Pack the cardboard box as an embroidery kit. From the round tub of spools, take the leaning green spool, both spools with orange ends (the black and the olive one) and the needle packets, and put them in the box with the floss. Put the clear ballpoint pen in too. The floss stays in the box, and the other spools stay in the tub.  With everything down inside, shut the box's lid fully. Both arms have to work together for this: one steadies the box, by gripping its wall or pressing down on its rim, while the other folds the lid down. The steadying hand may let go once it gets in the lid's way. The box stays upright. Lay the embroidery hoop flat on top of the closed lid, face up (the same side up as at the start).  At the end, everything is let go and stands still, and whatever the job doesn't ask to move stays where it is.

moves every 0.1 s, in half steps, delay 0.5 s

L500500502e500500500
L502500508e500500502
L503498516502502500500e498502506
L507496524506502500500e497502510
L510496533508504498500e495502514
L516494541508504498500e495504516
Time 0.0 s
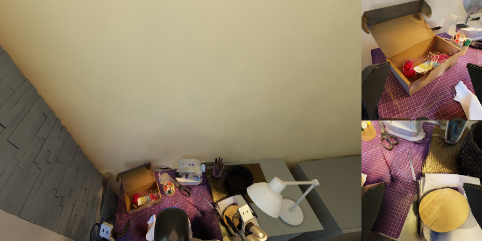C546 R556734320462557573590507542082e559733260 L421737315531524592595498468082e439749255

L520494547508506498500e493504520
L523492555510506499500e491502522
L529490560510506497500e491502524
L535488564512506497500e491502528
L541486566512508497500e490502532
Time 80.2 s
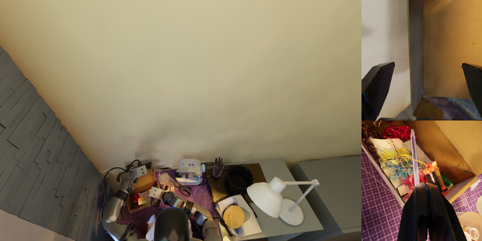C546 R453761351432564535528479594000e521733314 L424741378493578562531561427072e422702305

R514486501493504516500
R514488503493504514500
R514490503495504512500
R512490503495504512500
R512490501495504512500
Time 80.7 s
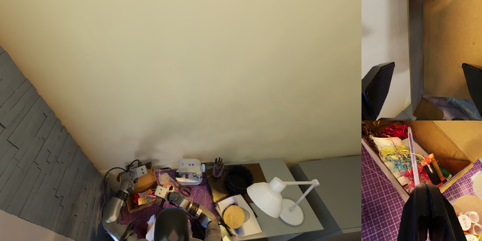C546 R458761350428560533532486594000e526736312 L424741378493578562531561427072e422702305

R510490503496504510500
R510490503496502510500
R510492503496502510500
R510492503497502510500
R508490502497504510500
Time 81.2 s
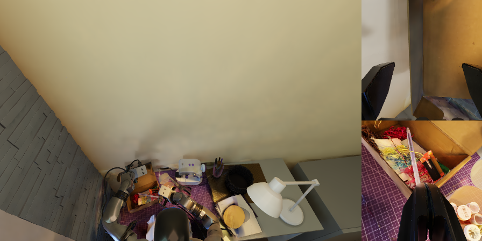C546 R461761350425557533535492593000e529737310 L424741378493578562531561427072e422702305

R508490502498504508500
R508492502498504508500
R510492504498502508500
R510492504496502508500
R510492504496502508500
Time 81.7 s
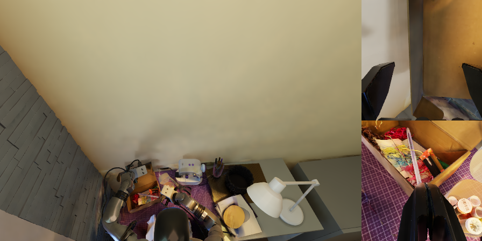C546 R463761350423555532536496593000e531738308 L424741378493578562531561427072e422702305

R510494503496504508500
R512494503496504508500
R508492502498504508500
R506490504500502506500
R504492504
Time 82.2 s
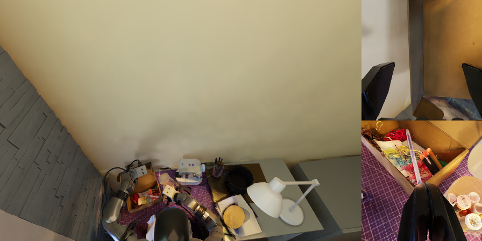C546 R465760350421553532537499593000e533739307 L424741378493578562531561427072e422702305

R502492504
R502492504
R504494502
R502494502
R502496500
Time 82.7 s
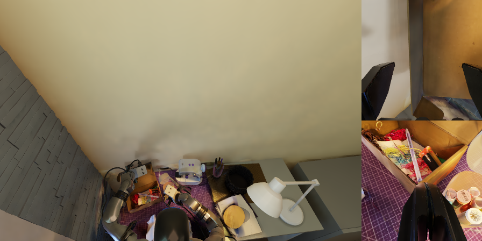C546 R466761349421552532538502592000e534739306 L424741378493578562531561427072e422702305

hold
hold
hold
hold
R490506503 L498506504
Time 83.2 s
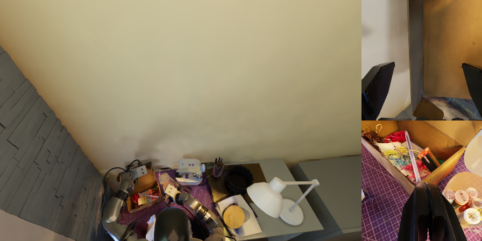C546 R466760350420551532539502592000e534740306 L424741378493578562531561427072e422702305

R480512507500502500500 L498514508
R474520509 L494520510
R472520509 L492524510
R474520509502502498500 L492522510
R484520505 L491524514
R492518502 L489526515
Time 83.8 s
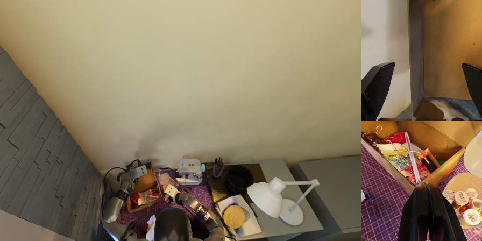C546 R465760350419550532539503592000e534740306 L424741378493578562531561427072e422702305

R496516502 L487530515
R496516500 L485524511
R496522498 L492524498
R496530496 L499524486
R496530496 L503522482
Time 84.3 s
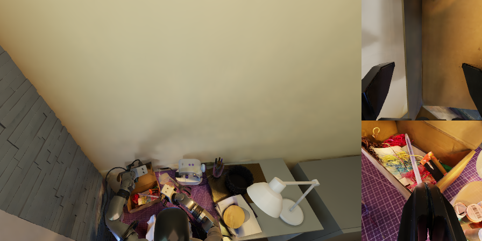C546 R461764351419549533540504592000e529740306 L423746381493578562531561427072e424705307

R500528494 L505512486
R504526492496500492500 L503504490
R506526492494500492500 L503496482
R506526490494500492500 L507492474496498498500
R506524490494500492500 L512488471494498496500
